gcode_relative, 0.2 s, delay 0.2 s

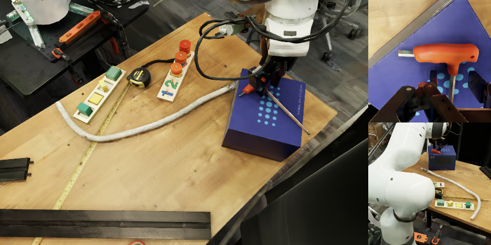R 805 145 143, 13 -3 -99, 25 97 0, 39. Camera 878 -259 644, -29 34 -89, 76 65 0

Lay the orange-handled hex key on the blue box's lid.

G91 G1 X-5.6 Y-0.9 Z23.7 A0.0 B0.0 C0.0 S38.7
